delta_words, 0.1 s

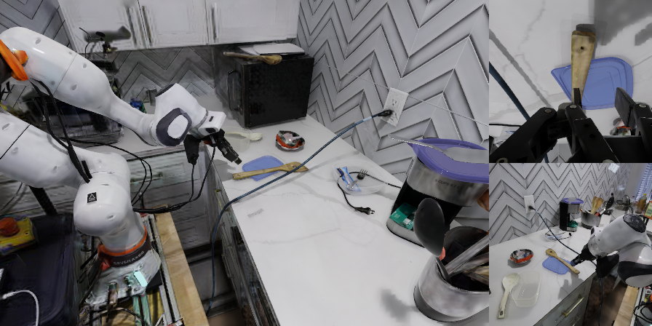R -35 489 734, 56 81 16, -30 1 96, 39. Camera 577, -1 57 82, 100 1 0

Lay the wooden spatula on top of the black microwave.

R right 5 down 6 away 1 tipaway 1 cw 1 open 1
